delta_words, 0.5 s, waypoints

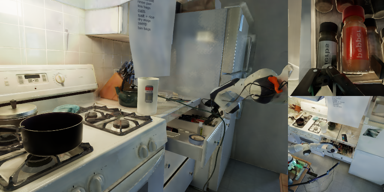R 467 446 1268, -44 79 42, 60 -9 80, 63. Camera 317, 1 20 98, 100 -5 0

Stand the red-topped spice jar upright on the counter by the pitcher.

R up 4 away 2 tipaway 1 close 1
